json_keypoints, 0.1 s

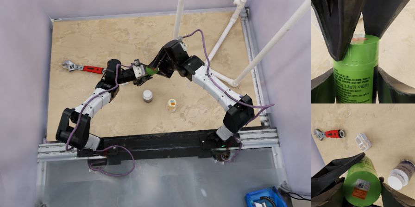R 326 -1 216, 46 48 -75, -33 -69 -65, 49. L 326 27 175, 28 -93 -23, -95 -24 -20, 49. Camera -123 19 1215, 27 -1 -96, -6 -100 -1
{"right": {"points": [270.6, -58.5, 305.4, 337.2, 22.9, 238.1, 314.2, -24.4, 193.5]}, "left": {"points": [292.1, 138.2, 203.0, 293.0, 18.2, 168.2, 359.0, 34.8, 182.3]}}

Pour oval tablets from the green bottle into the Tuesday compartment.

{"right": {"points": [272.5, -57.5, 303.5, 332.3, 7.4, 221.2, 322.8, -9.5, 204.9]}, "left": {"points": [293.7, 139.7, 200.1, 317.4, 25.3, 169.4, 342.7, 32.1, 175.5]}}
